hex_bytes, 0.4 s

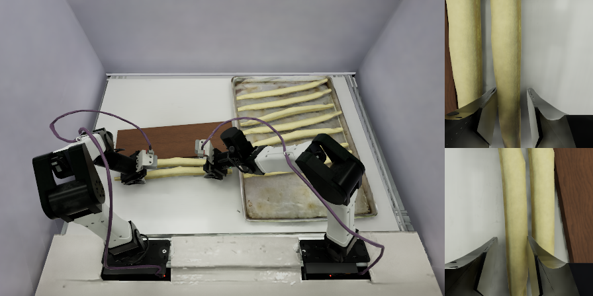R -55 826 380, -84 55 4, 3 -3 100, 36. L -277 837 363, 60 80 9, 15 0 -99, 36. Camera 859, 1 87 50, 100 -1 0

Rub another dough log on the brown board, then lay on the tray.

7F57F18097FA7FC7FF9A180E80380980080080099E
